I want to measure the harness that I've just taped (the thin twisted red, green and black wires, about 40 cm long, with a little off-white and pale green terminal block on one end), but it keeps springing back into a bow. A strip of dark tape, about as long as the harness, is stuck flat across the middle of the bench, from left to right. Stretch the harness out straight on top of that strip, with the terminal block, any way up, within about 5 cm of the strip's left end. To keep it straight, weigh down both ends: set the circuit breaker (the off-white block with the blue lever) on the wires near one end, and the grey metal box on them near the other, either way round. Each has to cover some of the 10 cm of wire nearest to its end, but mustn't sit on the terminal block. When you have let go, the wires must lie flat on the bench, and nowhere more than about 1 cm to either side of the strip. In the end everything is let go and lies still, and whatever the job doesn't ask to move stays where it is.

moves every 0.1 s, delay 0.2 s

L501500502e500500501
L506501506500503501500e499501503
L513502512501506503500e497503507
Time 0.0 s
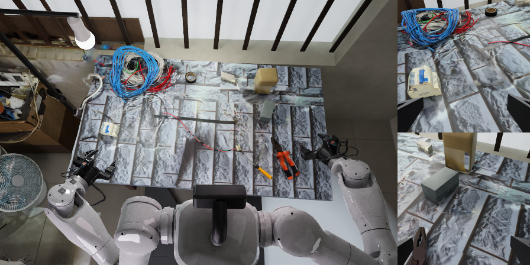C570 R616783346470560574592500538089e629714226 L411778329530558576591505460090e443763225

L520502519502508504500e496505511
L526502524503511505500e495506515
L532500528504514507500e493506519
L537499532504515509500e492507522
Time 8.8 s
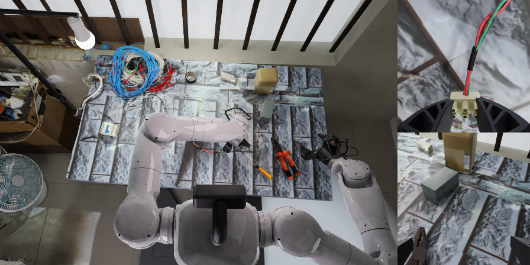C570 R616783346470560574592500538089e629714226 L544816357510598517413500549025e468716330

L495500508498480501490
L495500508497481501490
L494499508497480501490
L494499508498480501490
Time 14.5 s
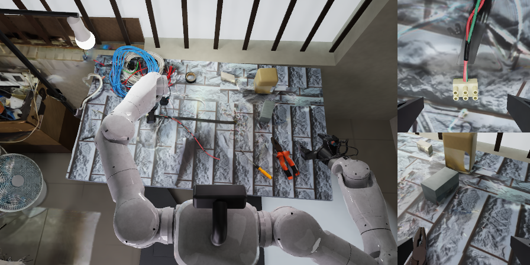C570 R616783346470560574592500538089e629714226 L442815387475597495518500402089e436711326

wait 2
L498500500e498500499
L494498500499501498500e495499498
L490497500498502495500e490497497
L483494501498502493500e486496495
L478491501498503491500e482495493
L474489500498503490500e479494491
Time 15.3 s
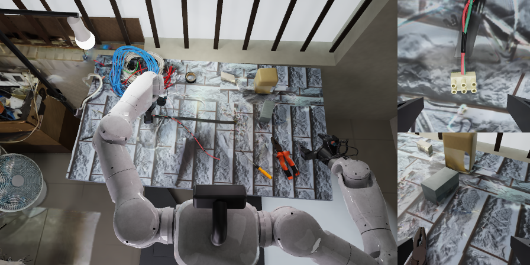C570 R616783346470560574592500538089e629714226 L439814387480598493514496401089e433711324

L470486499498504489500e478494490
L467484497499505488500e477493488
L464482495499506487500e475493486
L461480491500507488500e476494485
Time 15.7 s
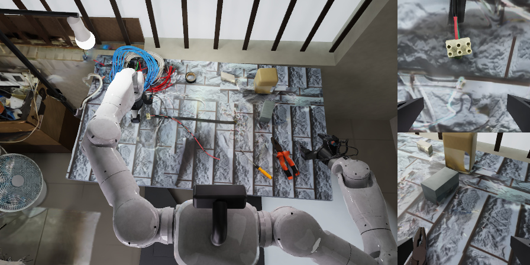C570 R616783346470560574592500538089e629714226 L428809385496600491505492400089e425709320

L460480490501506489500e475494483
L460479487501507489500e477495483
L461480486502507490500e479495483
L463481486503507491500e480495483
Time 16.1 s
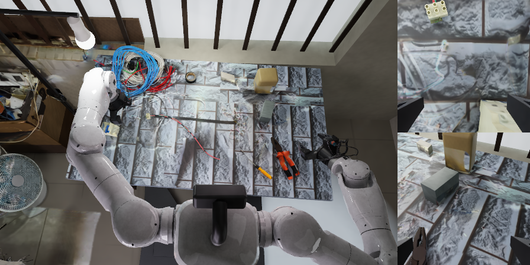C570 R616783346470560574592500538089e629714226 L413802379512599490491491401089e416706314

L466483485503506493500e483496484
L470485486503505494500e485496485
L476487488503505495500e488497488
L482490491503503497500e491497491
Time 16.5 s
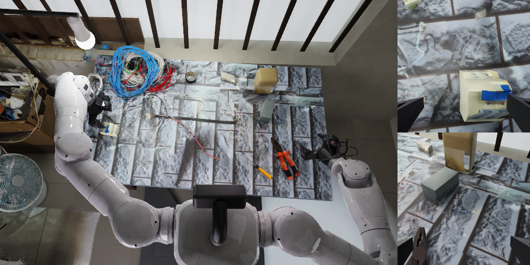C570 R616783346470560574592500538089e629714226 L399795372522597492479497402089e409705307

L490494496502502498500e495498494
L496497499e499500499
hold
hold
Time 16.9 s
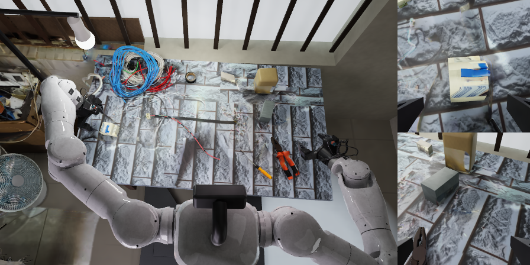C570 R616783346470560574592500538089e629714226 L394793370525597494476500403089e406704304

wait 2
L504513501e503505503
L512543499e508515508
L518566493e513523512
L515558487e512521510
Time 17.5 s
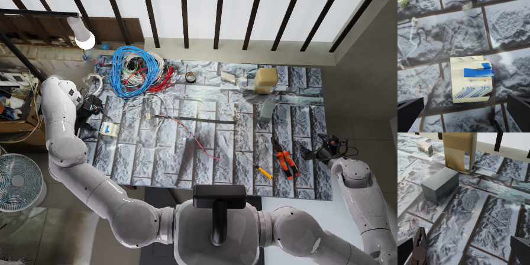C570 R616783346470560574592500538089e629714226 L396799371525597496476502403089e408706305

L507529490e506511504
L502508497
hold
hold
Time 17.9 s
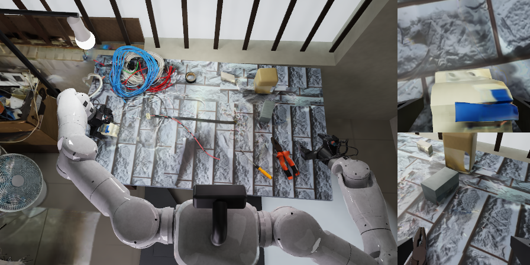C570 R616783346470560574592500538089e629714226 L400814368525597494475500403089e410712308

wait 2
R498499503e501500502
R494496511502500501500e504499507
R487492522505500502500e508497515
R479489531507500502500e511495523
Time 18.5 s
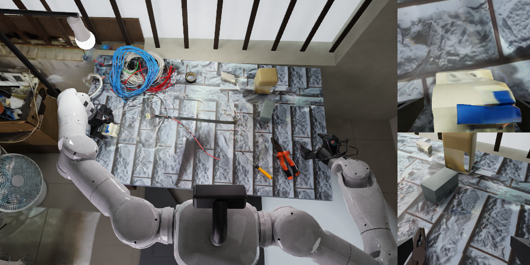C570 R616782348470559575593500538089e630714228 L400814368525597494475500403089e410712308

R472488537507500503500e513494530
R466488540507501505500e513493537
R463487543507503506500e512491543
R460490542505504506500e510490549
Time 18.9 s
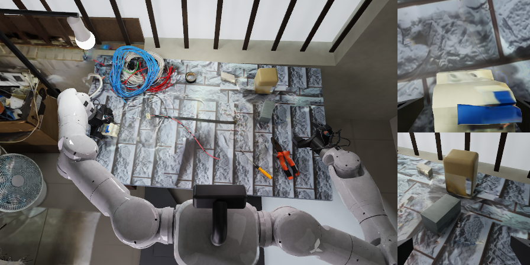C570 R606777363469549582594501535089e634711239 L400814368525597494475500403089e410712308

R458494538503505507500e507489553
R459500533501507507500e503489555
R461507528499509506500e498489557
R463513521496511505500e494488559
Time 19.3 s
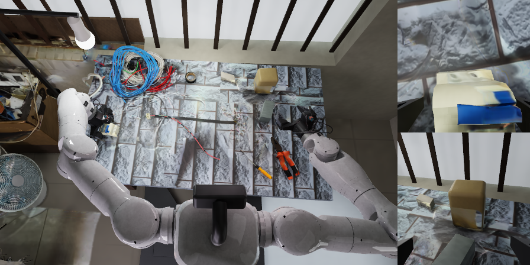C570 R591774379474541587597509524089e636707260 L400814368525597494475500403089e410712308

R470521512493512503500e489486557
R473525504492512501500e484488555
R480528496490512499500e481489551
R485529490489512497500e478490547
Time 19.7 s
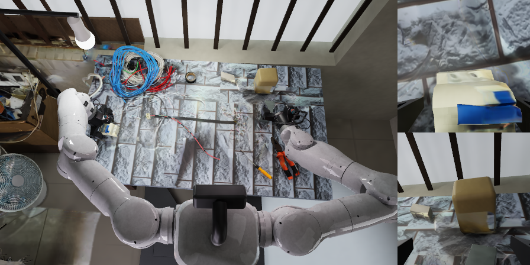C570 R581781385490547588599516503089e632703282 L400814368525597494475500403089e410712308

R491527485490513495500e476491542
R494525482491512494500e476492537
R497522480491509494500e478494530
R500517481492507495500e482494522
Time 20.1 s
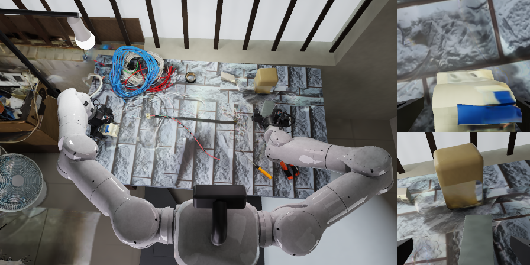C570 R578792380511559580598508481089e623699298 L400814368525597494475500403089e410712308

R501511485495506496500e486496516
R500505492497503497500e491498510
R499503496e496499504
R500501498
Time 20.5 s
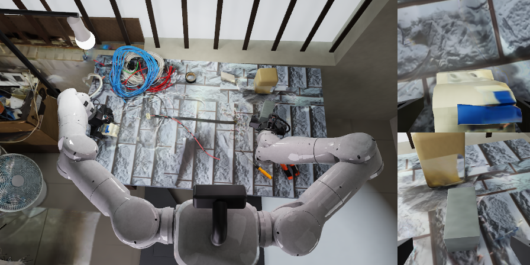C570 R579797374521564574596501472089e617697306 L400814368525597494475500403089e410712308

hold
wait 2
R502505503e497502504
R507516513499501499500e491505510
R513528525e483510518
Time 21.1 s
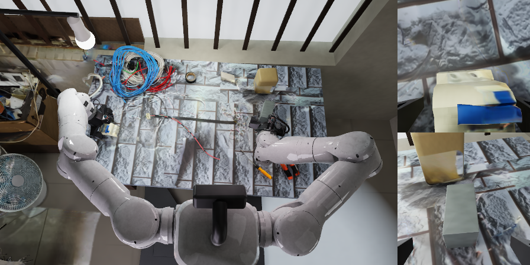C570 R579798374521565573596500472089e615698308 L400814368525597494475500403089e410712308

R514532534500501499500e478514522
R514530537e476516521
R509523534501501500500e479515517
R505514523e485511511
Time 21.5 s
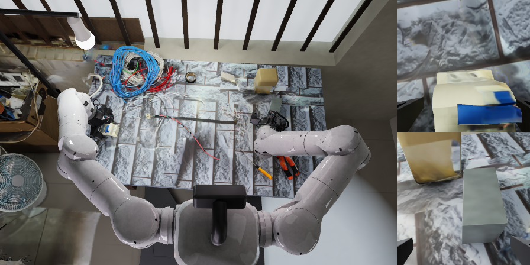C570 R583809386523565572595499470089e608701313 L400814368525597494475500403089e410712308

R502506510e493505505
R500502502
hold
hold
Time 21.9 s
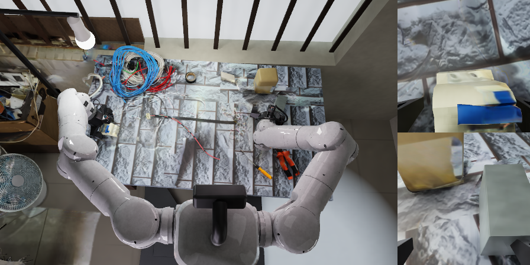C570 R584813391523565572595500470089e604704317 L400814368525597494475500403089e410712308

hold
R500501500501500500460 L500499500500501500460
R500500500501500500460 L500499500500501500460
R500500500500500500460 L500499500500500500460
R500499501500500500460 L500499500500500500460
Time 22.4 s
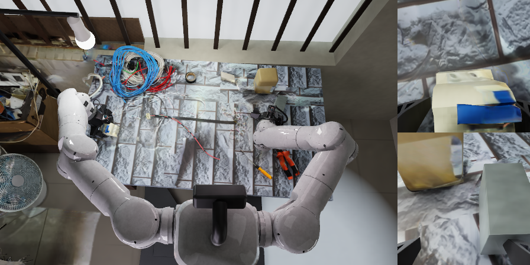C570 R584813391523565573595500469057e604704317 L400814368525597493475500403057e410712308

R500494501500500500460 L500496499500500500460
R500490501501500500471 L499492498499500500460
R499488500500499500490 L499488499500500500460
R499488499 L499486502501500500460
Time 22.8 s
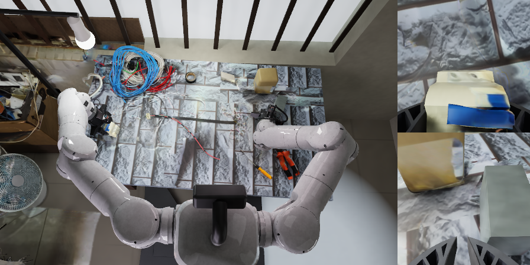C570 R584811392523564573595500470000e604703316 L401813367525597493474499403049e410711308

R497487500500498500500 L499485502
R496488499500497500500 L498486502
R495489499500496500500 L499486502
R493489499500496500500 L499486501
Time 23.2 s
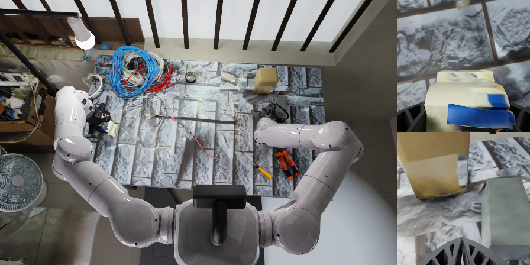C570 R583806392521564574596500473000e605699315 L401808368525597493474500403049e408708306

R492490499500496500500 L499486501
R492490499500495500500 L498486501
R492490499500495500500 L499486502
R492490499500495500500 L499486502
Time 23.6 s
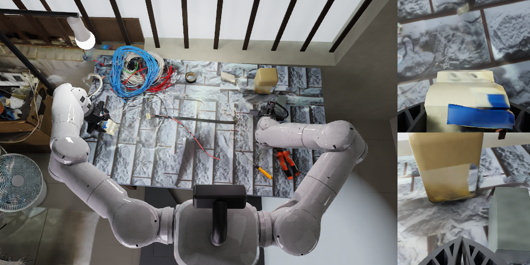C570 R579802392516564575598500479000e606696314 L401803368525597493474499403049e407705305

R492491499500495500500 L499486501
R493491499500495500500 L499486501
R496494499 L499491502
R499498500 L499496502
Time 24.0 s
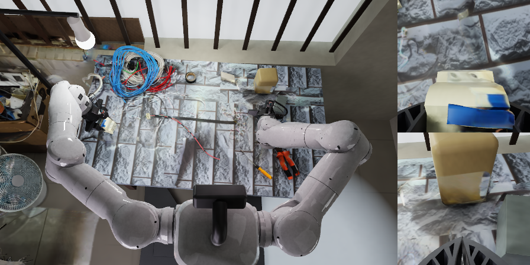C570 R576798392511564576599500486000e607693313 L401798368525597493474499403049e406703304

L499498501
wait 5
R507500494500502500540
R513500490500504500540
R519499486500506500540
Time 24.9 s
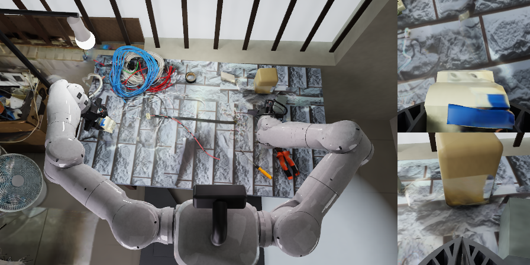C570 R576798391510564576599500487010e608692312 L400797368525597493475500403049e405702303

R520498486500507500540
R519499486500506500540
R516498488500505500532
R514498490500504500516
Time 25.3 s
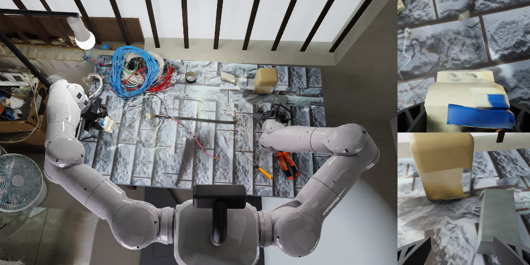C570 R584798386517564575598500478074e611691309 L400797368525597493475500403049e405702303

R511498492500504500505
R510499493500503500500
R508499494501502500500
R507499495501502500500
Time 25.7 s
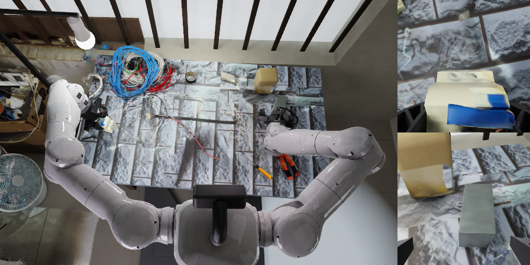C570 R589798382520565573596500474089e614691307 L400797368525597493475500403049e405702303

R506499496
R505498497500502500500
R504499497
R504499497500502500500
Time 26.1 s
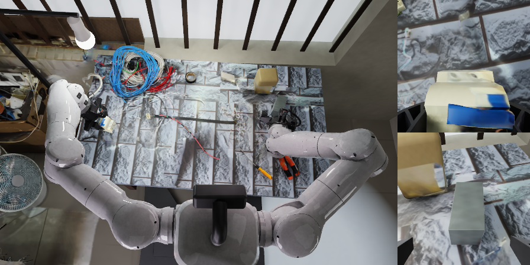C570 R591797381522564573596500472089e615691306 L400797368525597493475500403049e405702303

R505499497
R504499498
R504499498501502500500
R502498499
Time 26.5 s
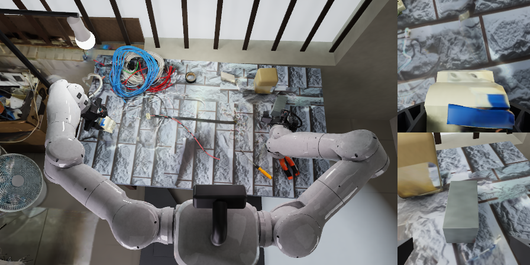C570 R593798379523565573595499470089e616691305 L400797368525597493475500403049e405702303

hold
hold
hold
R503502502e500501501
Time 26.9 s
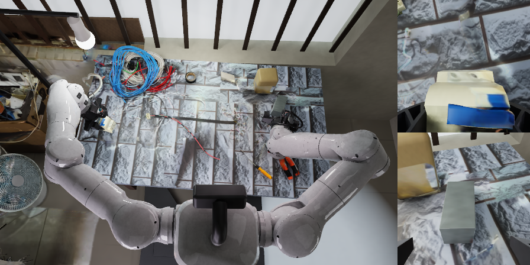C570 R593797379524564573595500469089e616691306 L400797368525597493475500403049e405702303

R507508510499501499500e496505506
R513516520499502499500e490511513
R513521529500502499500e485516518
R513524533500503499500e482521521
R508524534501503500500e481523520
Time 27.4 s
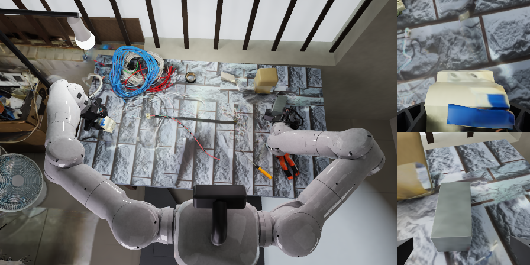C570 R598803386527565571594499466089e612695309 L400797368525597493475500403049e405702303

R504521531e482522517
R501517524501502501500e485519512
R500510516e490512507
R498503508e496505503
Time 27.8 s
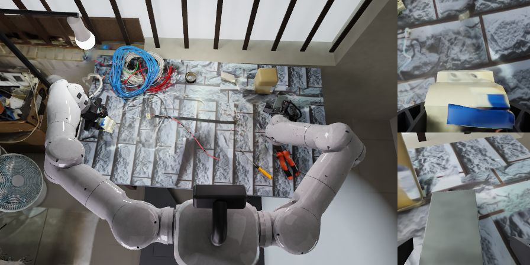C570 R600812397529565571593499462089e606702315 L400797368525597493475500403049e405702303

R499500502
hold
hold
hold
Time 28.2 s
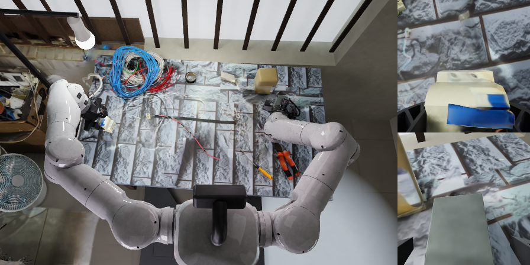C570 R600813399529564571593500462089e605704316 L400797368525597493475500403049e405702303

hold
R499500501500500500460
R499500501500500500460
R500500500500500500460
R500500500500500500460
R499491500500499500460
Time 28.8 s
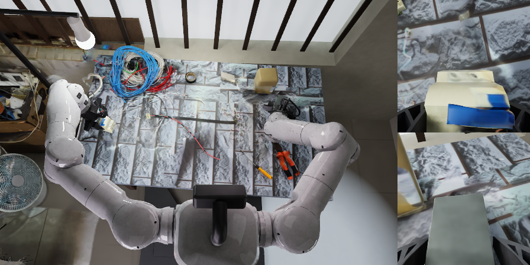C570 R600813399529564571593500462049e605704316 L400797368525597493475500403049e405702303

R498483500500499500460
R490470502501493500460
R481462502501488500490
R481468501501489500490
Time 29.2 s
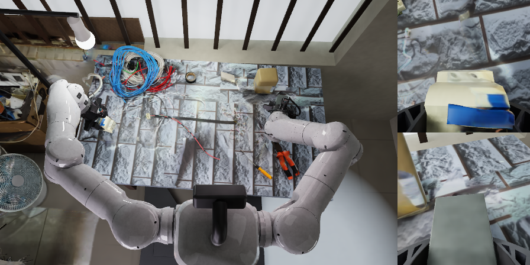C570 R598808399526565572594499467049e606700315 L400797368525597493475500403049e405702303

R484477501501491500490
R492489500500495500490
R498494502
R501497502
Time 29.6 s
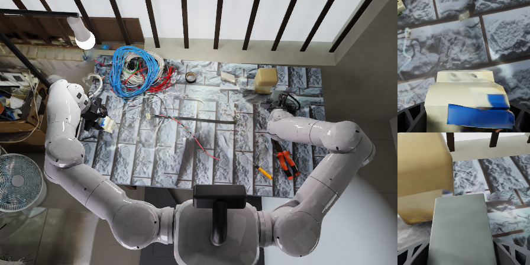C570 R591799398516565574598499479049e608692312 L400797368525597493475500403049e405702303

R500497502
R500497502
R500497502
R500498501
hold
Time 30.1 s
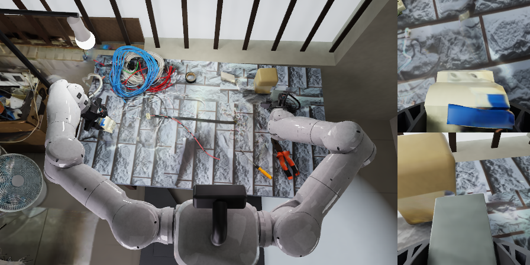C570 R591798398516565574598499479049e608692312 L400797368525597493475500403049e405702303

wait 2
R493500504501498500490e498502502
R474501512500492499490e492506508
R445504522500485497490e483513516
R415506529501479497490e473522523
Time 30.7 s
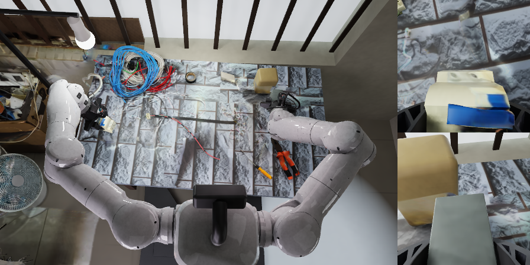C570 R588798400514565575599498484049e606694314 L400797368525597493475500403049e405702303

R392510527501475497490e464530526
R373511520502473497490e457537525
R360511510502473499490e451544522
R356511498501476501490e447549515
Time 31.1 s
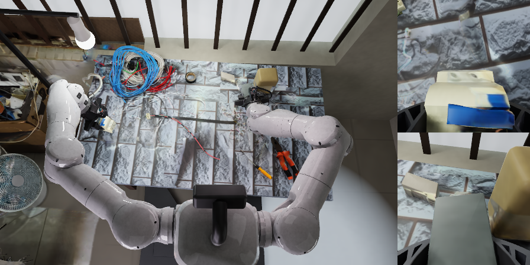C570 R546802409490563577598492519049e593704321 L400797368525597493475500403049e405702303

R361508488501480502490e445552508
R371505479500484503490e444551500
R387504474499489505490e446548492
R407504473497493505490e450543486
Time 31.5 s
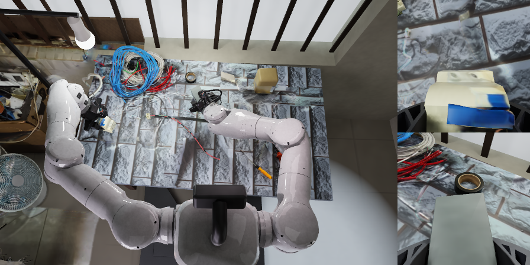C570 R490805403466562571587492549049e572723324 L400797368525597493475500403049e405702303

R428506472495497504490e456536483
R446505476495499503490e463528483
R463506481495500502490e473520485
R480505488496501501490e484511491
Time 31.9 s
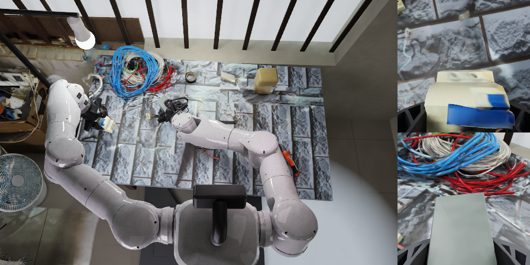C570 R460807392458563566583497556049e556737319 L400797368525597493475500403049e405702303

R492502494e494504496
R498501498
hold
hold
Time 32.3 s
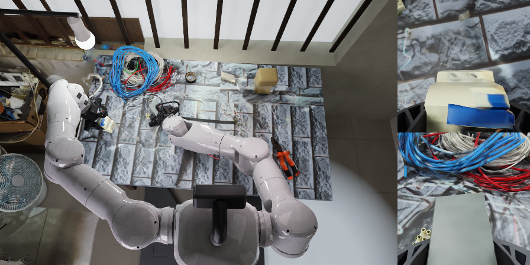C570 R455808389458565564584500555049e550741316 L400797368525597493475500403049e405702303

hold
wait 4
R500503500e500500500
R500509500e498501499
R500511500e497501499
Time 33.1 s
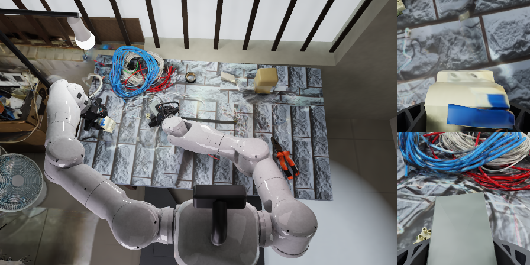C570 R455809389459565564584500555049e549742316 L400797368525597493475500403049e405702303

R500507499e499500500
hold
hold
hold
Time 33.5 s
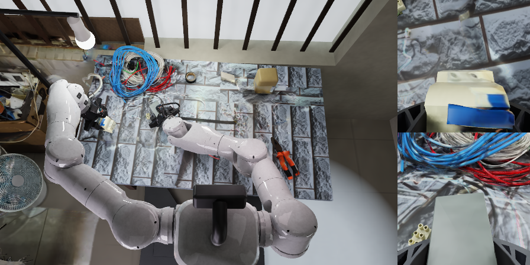C570 R455811389459565564584500555049e549742315 L400797368525597493475500403049e405702303

hold
R499500499500499501526
R499499499500499501526
R504494495500500500521
R508489490500500499505
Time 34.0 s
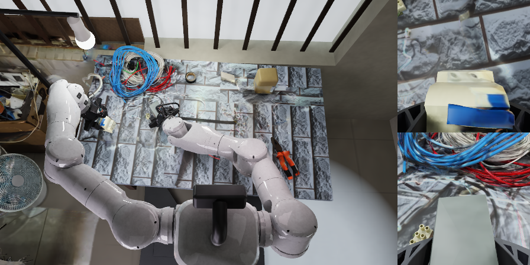C570 R454811389457564564583501555069e550742316 L400797368525597493475500403049e405702303

R511478483
R514471478
R512474480
R509481485
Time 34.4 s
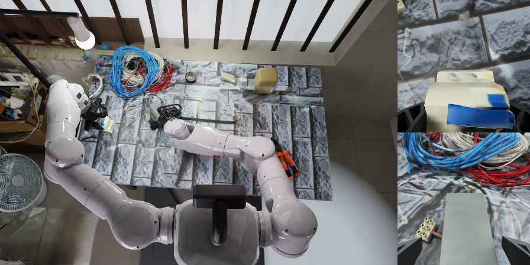C570 R459803382459565564584499555073e557741318 L400797368525597493475500403049e405702303

R505490492
R502497498
hold
hold
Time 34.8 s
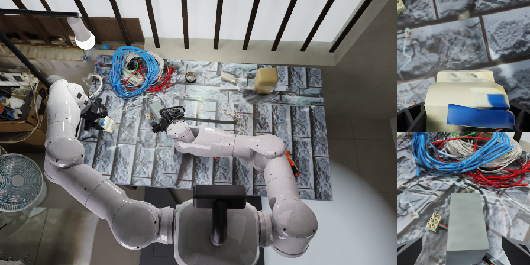C570 R461798379458564564583500555073e564740319 L400797368525597493475500403049e405702303

R504501501501499500500e504499500
R512501503504496498500e514494503
R523503503507491495500e526487506
R537507501508486493500e539479506
R551514495507483491500e549472504
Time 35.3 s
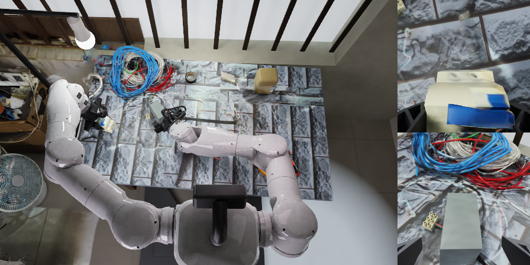C570 R465798380455562564579494561073e570737320 L400797368525597493475500403049e405702303

R565520486504481489500e556466500
R576524474501481488500e559462493
R584525463497482488500e560461485
R585525449492484490500e558462477
